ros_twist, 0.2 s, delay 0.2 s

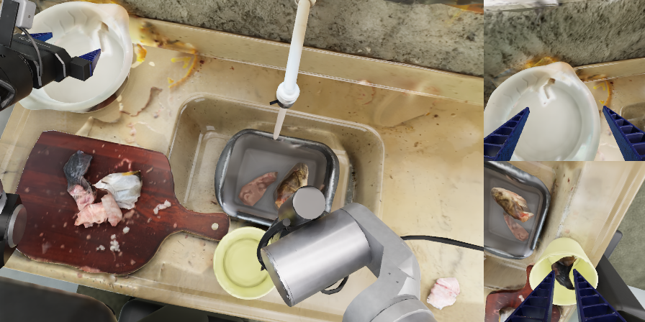R 224 -248 258, 1 0 -100, -93 -36 -1, 27. L 535 213 307, 80 -15 -59, -16 -99 3, 103. Camera 198 -178 962, 26 4 -97, 20 -98 1

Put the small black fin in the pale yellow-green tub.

right_twist: {linear: {x: -0.011, y: 0.049, z: -0.208}, angular: {x: 0.00, y: 0.01, z: 0.00}}
right_gripper: {position: 0.020}
left_twist: {linear: {x: 0.000, y: 0.000, z: 0.000}, angular: {x: 0.00, y: 0.00, z: 0.00}}
left_gripper: {position: 0.103}
